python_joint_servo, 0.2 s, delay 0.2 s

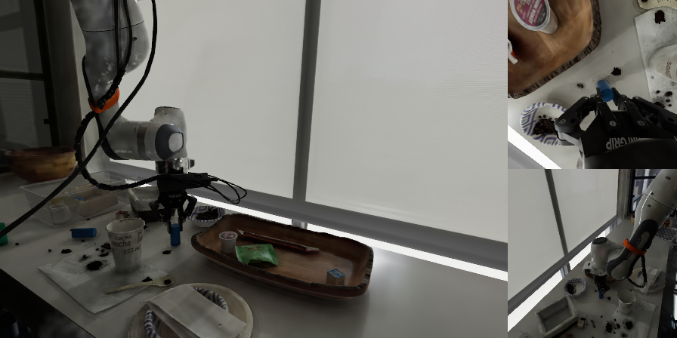R joints 3 27 9 -126 -11 154 -42, 542 120 54, 1 0 -100, -88 47 -1, 29. Camera -5 -461 419, 84 49 -23, 51 -86 3
arm.servo_j([0.053, 0.474, 0.150, -2.195, -0.184, 2.687, -0.735])
arm.gripper.move(0.029)

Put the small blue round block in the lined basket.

arm.servo_j([0.063, 0.317, 0.224, -2.114, -0.105, 2.465, -0.719])
arm.gripper.move(0.000)
